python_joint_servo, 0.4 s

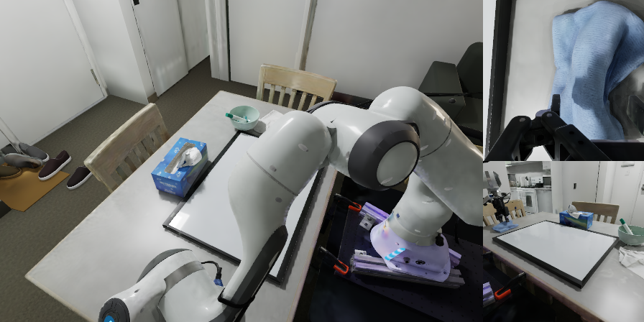R joints 30 52 23 -83 -31 105 55, 441 412 37, -12 -43 -89, -15 90 -42, 70. Camera 259 565 799, 31 -63 -71, -90 -44 0
arm.servo_j([0.518, 0.908, 0.410, -1.455, -0.537, 1.825, 0.968])
arm.gripper.move(0.070)

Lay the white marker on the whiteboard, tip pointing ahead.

arm.servo_j([0.536, 0.926, 0.396, -1.437, -0.548, 1.823, 0.987])
arm.gripper.move(0.071)
